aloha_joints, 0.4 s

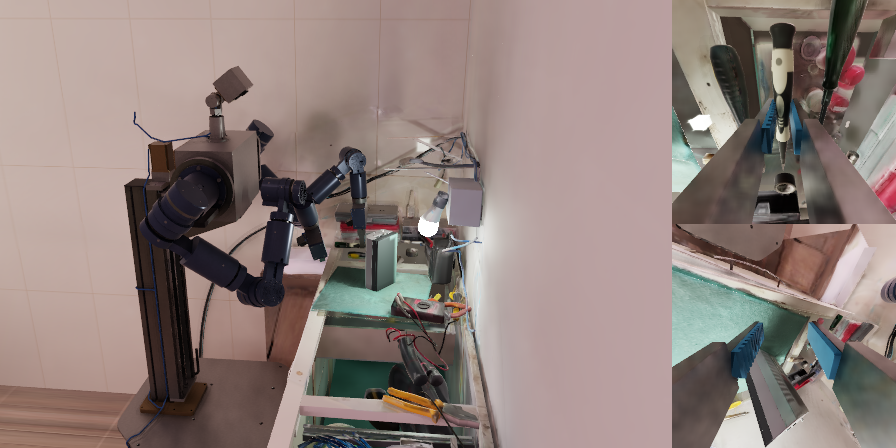R joints 137 -109 46 109 42 -112 64, 303 -26 132, 10 58 -81, -32 79 53, 41. L joints 39 111 69 89 38 -125 24, 413 290 38, 8 0 -100, -1 100 0, 13. Camera 526 -1714 845, -10 93 -34, 99 10 0
[0.683, 1.944, 1.201, 1.559, 0.659, -2.188, 0.413, 0.14, 2.395, -1.900, 0.795, 1.902, 0.729, -1.952, 1.120, 0.45]

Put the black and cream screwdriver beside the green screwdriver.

[0.702, 1.957, 1.184, 1.567, 0.665, -2.159, 0.422, 0.00, 2.391, -1.894, 0.792, 1.905, 0.724, -1.948, 1.115, 0.45]
